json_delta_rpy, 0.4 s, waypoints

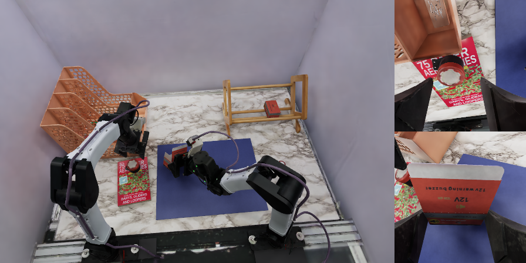R 309 43 78, 71 63 -32, 51 -77 -38, 82. L 349 226 98, 20 -6 -98, -21 -98 2, 71. Camera -127 -18 934, 56 -2 -83, -7 -100 -2

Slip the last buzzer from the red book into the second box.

{"right": {"position": {"x": 22.7, "y": -3.8, "z": -12.7}, "rotation": {"roll": -11.8, "pitch": -22.4, "yaw": 0.5}, "grip": 0.79}, "left": {"position": {"x": -24.2, "y": 14.2, "z": -12.9}, "rotation": {"roll": 2.6, "pitch": 6.7, "yaw": -1.2}, "grip": 0.82}}
